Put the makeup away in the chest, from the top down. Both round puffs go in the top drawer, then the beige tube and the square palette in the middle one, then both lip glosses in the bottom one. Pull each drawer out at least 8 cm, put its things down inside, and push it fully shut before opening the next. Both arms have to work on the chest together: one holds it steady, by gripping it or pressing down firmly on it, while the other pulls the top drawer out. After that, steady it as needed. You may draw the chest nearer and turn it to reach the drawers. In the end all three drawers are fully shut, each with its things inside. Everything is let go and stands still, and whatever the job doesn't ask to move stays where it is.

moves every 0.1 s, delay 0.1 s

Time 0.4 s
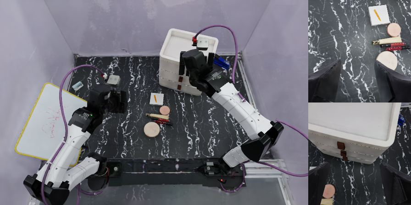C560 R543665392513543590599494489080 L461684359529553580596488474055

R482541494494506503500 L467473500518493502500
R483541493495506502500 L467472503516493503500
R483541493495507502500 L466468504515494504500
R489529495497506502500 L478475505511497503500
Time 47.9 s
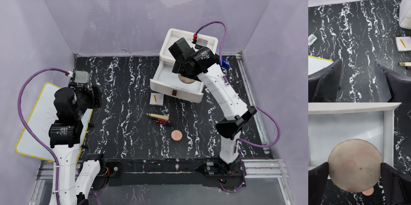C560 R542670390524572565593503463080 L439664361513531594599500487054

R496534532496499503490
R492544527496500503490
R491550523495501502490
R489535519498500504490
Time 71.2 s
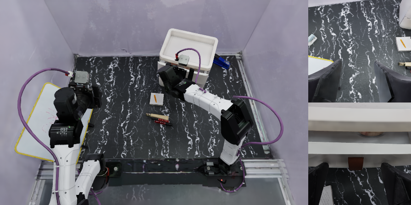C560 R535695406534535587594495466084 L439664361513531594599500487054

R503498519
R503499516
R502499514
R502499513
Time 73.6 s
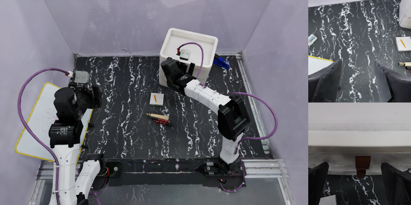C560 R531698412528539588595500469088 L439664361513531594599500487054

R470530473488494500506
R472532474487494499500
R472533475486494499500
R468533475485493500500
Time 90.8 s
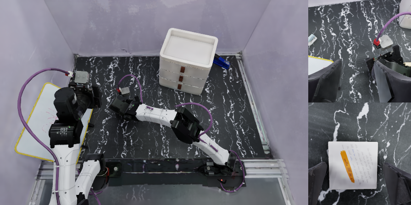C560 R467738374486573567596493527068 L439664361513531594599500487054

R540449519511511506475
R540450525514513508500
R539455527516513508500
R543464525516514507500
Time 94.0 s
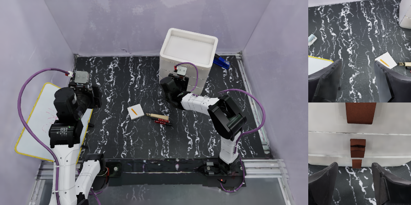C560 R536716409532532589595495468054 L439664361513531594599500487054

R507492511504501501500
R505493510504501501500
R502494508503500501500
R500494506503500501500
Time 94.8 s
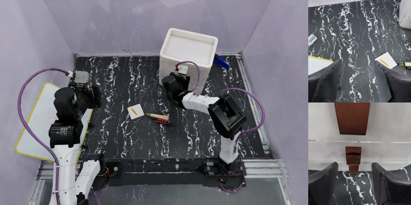C560 R538716411533531589594495467054 L439664361513531594599500487054

R500494504503500502500
R499495503
R499497501
hold
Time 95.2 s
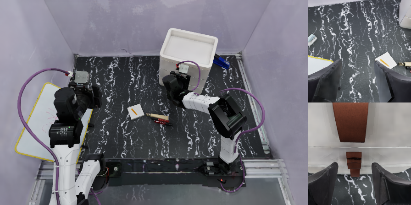C560 R538714412533529590594497467054 L439664361513531594599500487054

hold
hold
hold
R500500499499500500460
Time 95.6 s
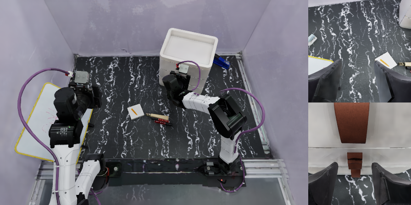C560 R538714412532529590594497467049 L439664361513531594599500487054

R500500499499500499460
R501500499499500499464
R501500499499500499488
R501500499499500499488
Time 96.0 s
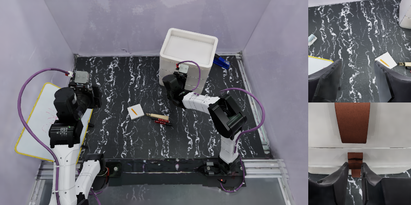C560 R538714412532529590594498467020 L439664361513531594599500487054

R501500499499500499488
R497500488
R493500477498500500490
R488500463
R486500451497501500490
R485500449497500499490
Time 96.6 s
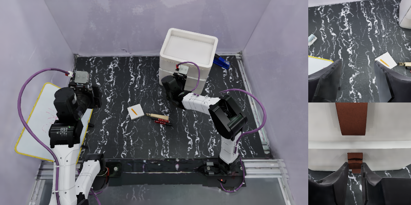C560 R535714405533531589594499466020 L439664361513531594599500487054

R485500448497500499490
R485500448497499499490
R487500452497499499490
R488500451497499499490
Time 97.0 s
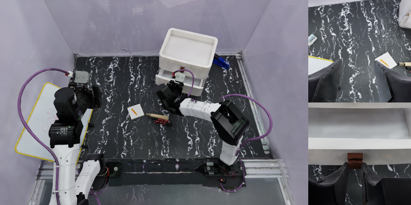C560 R530714394533533589594499466020 L439664361513531594599500487054

R489499452497499499490
R492499457497500498490
R494499464497500498490
R498499474498500498490
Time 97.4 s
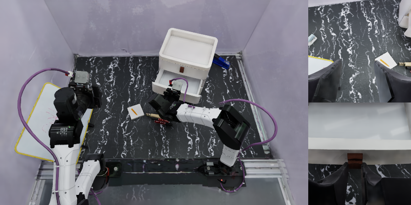C560 R526714382532535588594499466020 L439664361513531594599500487054

R500498481
R502499486499500497522
R503498489499500497522
R504498492499500497519
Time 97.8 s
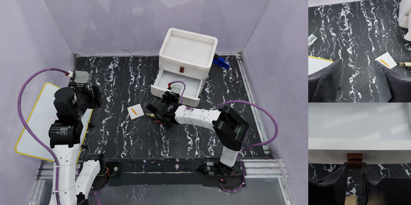C560 R526715380533536587594496466040 L439664361513531594599500487054

R501497494
R499495496
R498495496
R498495497
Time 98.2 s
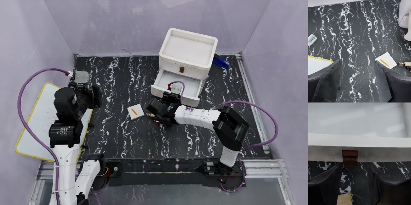C560 R526715379533536587594495467040 L439664361513531594599500487054

R492496491501498502514
R486497486500497502514
R474500484497492502510
R466503485495489502500
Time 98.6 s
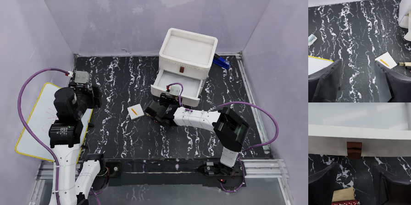C560 R521714375527537589596497471054 L439664361513531594599500487054

R460510491491486502538
R455516495488483501538
R460519498489484499527
R457524500488482498500
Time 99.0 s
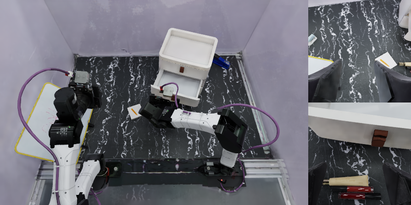C560 R510713373515544589599500484091 L439664361513531594599500487054

R454527501487479497500
R458523502488481497500
R454522503488480498500
R453523504487479497500
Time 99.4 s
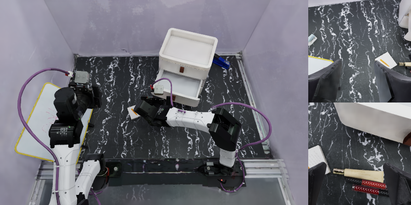C560 R499716373501553585600499500091 L439664361513531594599500487054

R459522504489482497500
R459524504489481497500
R462525503489481496500
R462523504489481496500
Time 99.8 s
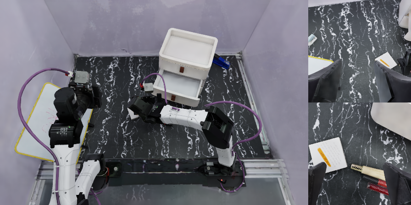C560 R486719373488560579599499516091 L439664361513531594599500487054

R472521504491486496500
R480522504492488495500
R486523504493489495500
R486522505493490495500
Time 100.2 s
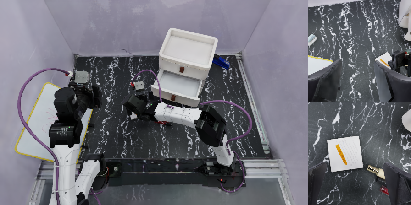C560 R479720373480564574596499526091 L439664361513531594599500487054

R488522506494491495500
R489521506494492496500
R491520506495493496500
R491520505495493496500
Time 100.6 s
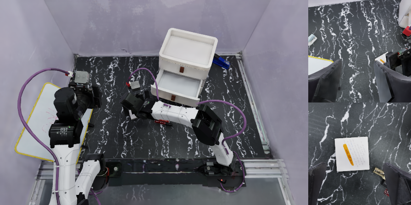C560 R475721373477567571595499532091 L439664361513531594599500487054

R491520506495493496500
R492520506495494496500
R496520506496495496500
R499519506497497497500
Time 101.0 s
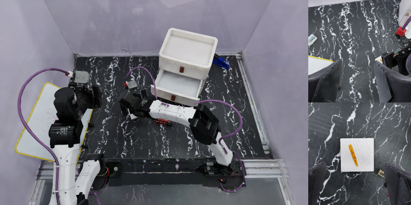C560 R472721373475569568593499536091 L439664361513531594599500487054

R501519505497497497500
R501518506497498497500
R501518506497498497500
R501518506498498497500
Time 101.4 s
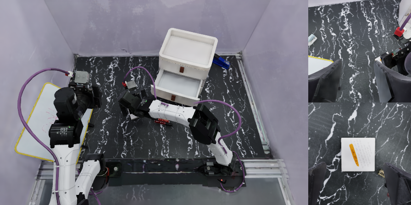C560 R472722373475569567593498537091 L439664361513531594599500487054

R501516506498499498500
R500510503
R498503501
R497499500
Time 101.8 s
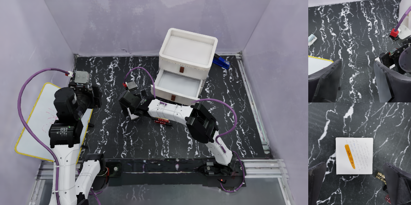C560 R473726375476572565593496537091 L439664361513531594599500487054

R497498500
R498498500
hold
hold
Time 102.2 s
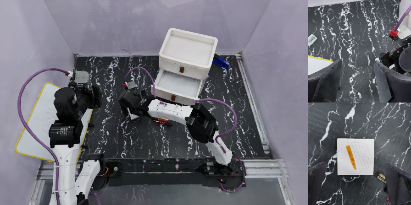C560 R473726375475571566593497538091 L439664361513531594599500487054

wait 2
R499507504
R497515508
R497524508
R499530508
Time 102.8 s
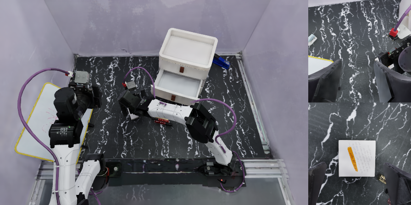C560 R471728376475571566593498538091 L439664361513531594599500487054

R501529506
R503522504
R504520503
R504519502
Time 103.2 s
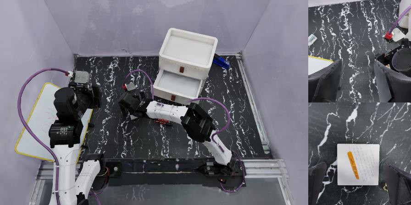C560 R470733377474570567593499537091 L439664361513531594599500487054

R505520501
R506522501
R506522501
R506521501
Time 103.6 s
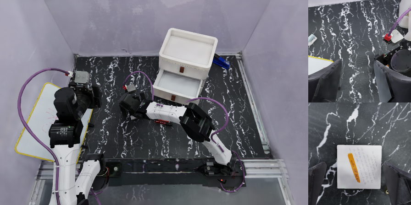C560 R470736377474570567593499537091 L439664361513531594599500487054

R506520501
R507517500
R507515500
R507513500
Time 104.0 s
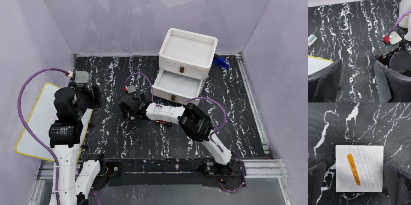C560 R470738377474570567593499537091 L439664361513531594599500487054

R506512501
R507512500499500497500
R507512500499500497500
R507511500499500497500
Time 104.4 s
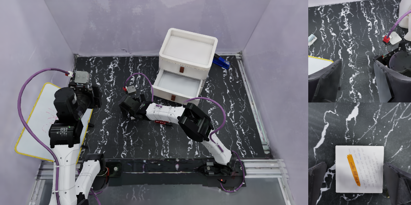C560 R471739377474570567593499538091 L439664361513531594599500487054

R505507500
R502503501
hold
hold
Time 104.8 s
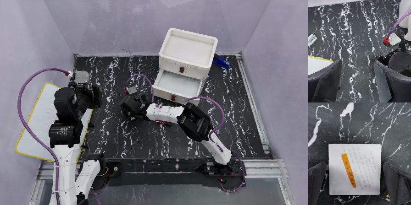C560 R472741378475571566593497538091 L439664361513531594599500487054

hold
R500499499500500500471
R500499500500500500471
R500499499500500500479
R500500499500500500486
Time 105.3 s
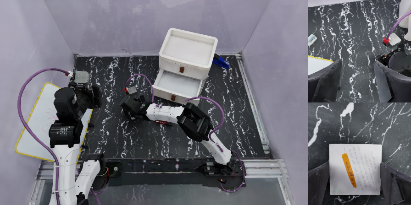C560 R472741378475571566593497538077 L439664361513531594599500487054

R500499500500500500486
R500499500500500500486
R500488499
R501476499
R507455497500503500490
R513435496501505500490
R523416493503510501490
R517419496505510504490
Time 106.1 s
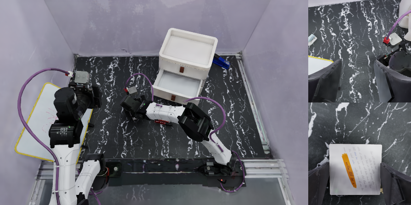C560 R477735375481574564593493535077 L439664361513531594599500487054

R522411496508513506490
R515431498508511505490
R526431495508514503490
R533425494509517503490
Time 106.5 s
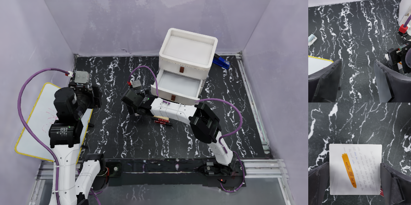C560 R483721375488572568596492526077 L439664361513531594599500487054

R527432494508515503490
R532423495510516505490
R538422496510517505490
R533437496508514503490
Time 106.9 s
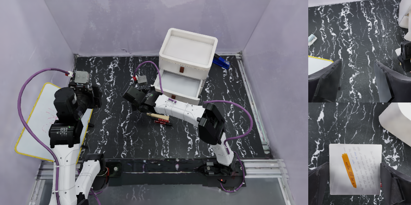C560 R491708374497569572599491514077 L439664361513531594599500487054

R536442502508514503490
R538448509508514503490
R539454510508513503490
R545455517508514504490
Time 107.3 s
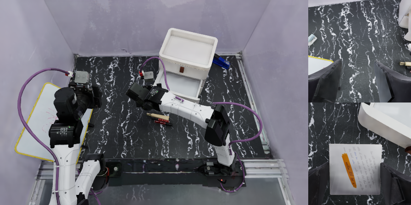C560 R498702374503568573599490506077 L439664361513531594599500487054

R547456521509514505490
R550461523508514504490
R541470517507511502490
R539476517506510502490
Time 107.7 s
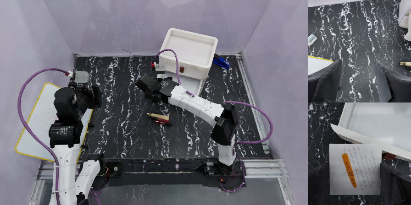C560 R509695382509566575600493493077 L439664361513531594599500487054

R539479517506510502490
R543478521506510502490
R536475519507509503490
R534476520508508504490
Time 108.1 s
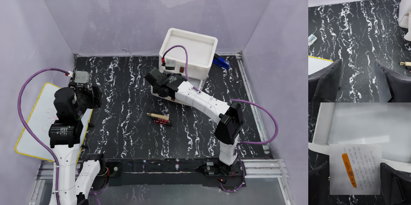C560 R522696389518565574598493483077 L439664361513531594599500487054

R533480519508507503490
R532482518508507503490
R534488521508508503490
R532492522509507503490
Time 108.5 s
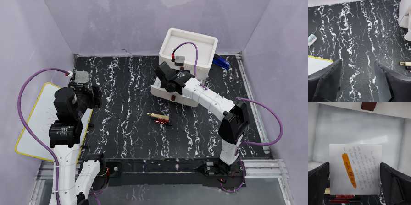C560 R531698394523564573597493476077 L439664361513531594599500487054

R527498519510506503490
R522500517510505502490
R514498515511503503490
R509495514512502503490
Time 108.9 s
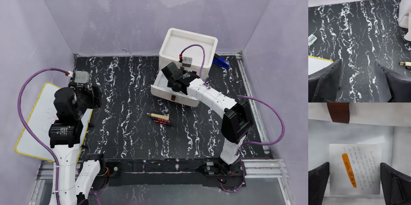C560 R538705398527563573596492472077 L439664361513531594599500487054

R508493515512502503490
R509491515512503502490
R509491516512503502490
R509493516512503501490
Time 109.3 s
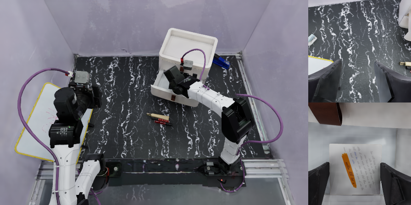C560 R540711400527561575596493471077 L439664361513531594599500487054

R509495515511504501490
R509494515510504501490
R507492514510504501490
R506491511508503500490
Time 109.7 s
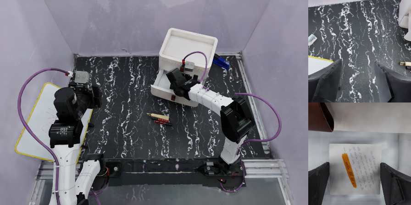C560 R541714403527558577595496470077 L439664361513531594599500487054

R506493509507503499490
R506495509506503499490
R507498509506503498490
R508500509506503498490
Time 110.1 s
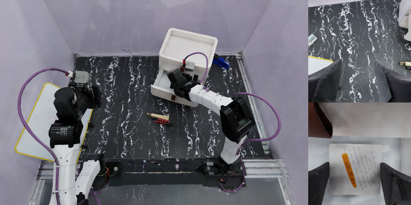C560 R542715404527555579595497470077 L439664361513531594599500487054

R508501508505503498490
R506499507505503498490
R505495507504503499490
R504493506504503499490
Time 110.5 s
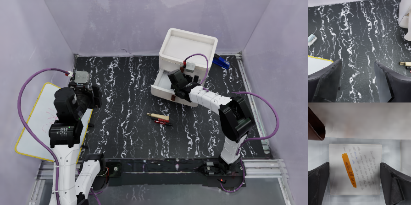C560 R543717405527555579595497470077 L439664361513531594599500487054

R505493505504503499490
R505493505504503499490
R505493505504503499490
R504495503503503499490
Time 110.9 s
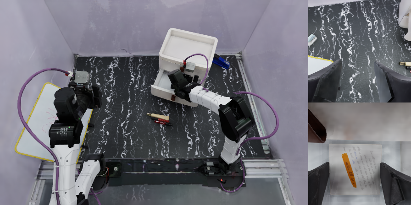C560 R543716406528553580595498469077 L439664361513531594599500487054

R503496502502502499490
R502498501
hold
hold
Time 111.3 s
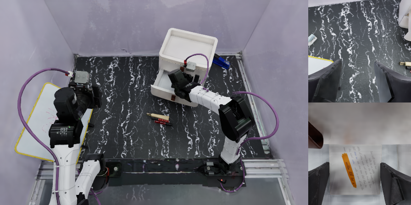C560 R544715406530551580594497467077 L439664361513531594599500487054

hold
hold
R499500500500500500514
R499500500500500500514
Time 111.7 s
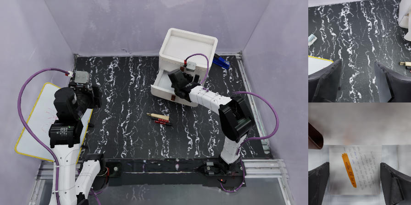C560 R544715406530551581594497467078 L439664361513531594599500487054

R499500500500500500512
hold
hold
hold
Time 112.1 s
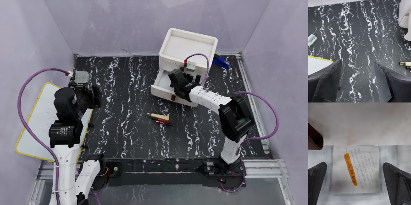C560 R544715406530551580594497467090 L439664361513531594599500487054

hold
R497492499498498501500
R495484498496496502500
R491475496494492502500
R487467494493489504500
R483462486490484504500
R481457479489481504500
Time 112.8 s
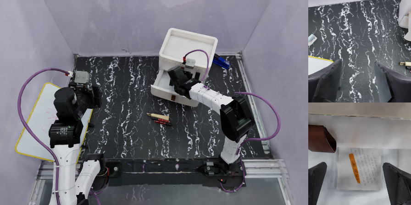C560 R541710406523557579597496475090 L439664361513531594599500487054

R476452472488477504500
R473449467488474504500
R469454462487472503460
R467462457485470502460
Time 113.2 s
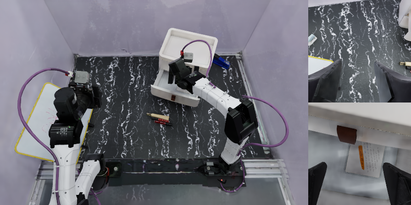C560 R536698402510564577599496490079 L439664361513531594599500487054

R465472453485469500472
R465478451485469499500
R467484450485469498500
R467485451486470498500
